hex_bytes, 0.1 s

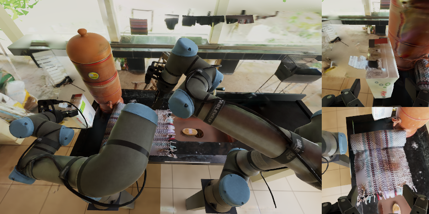R -22 506 437, -36 93 6, 16 0 99, 88. L -532 651 485, -7 64 76, 100 0 9, 88. Camera 894, 1 78 63, 100 -2 0

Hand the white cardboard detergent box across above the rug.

800800800800800800000805806843800800800000
